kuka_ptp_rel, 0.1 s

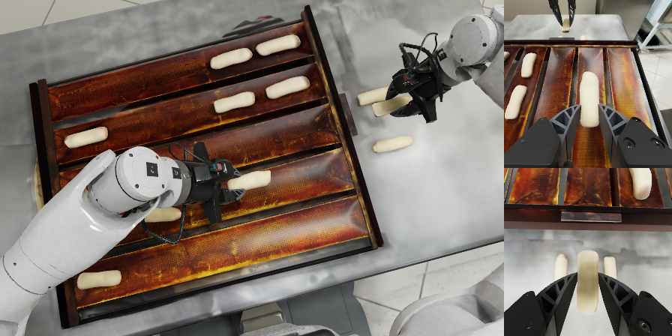R joints 21 -25 -50 -73 36 -9 65, 420 -395 94, 1 33 -94, 100 1 2, 31. L joints 40 -42 -28 -119 -31 52 -47, 319 -22 149, 0 -63 -78, -100 -1 0, 30. Camera 153 -6 940, 24 -6 -97, -24 -97 0

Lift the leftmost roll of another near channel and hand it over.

R: PTP_REL {A1 -2.63, A2 -1.07, A3 -0.09, A4 1.52, A5 0.42, A6 -1.08, A7 -1.66}
R: GRIP(29.5)
L: PTP_REL {A1 -0.11, A2 0.01, A3 0.03, A4 0.03, A5 0.08, A6 0.01, A7 -0.07}
L: GRIP(28.2)
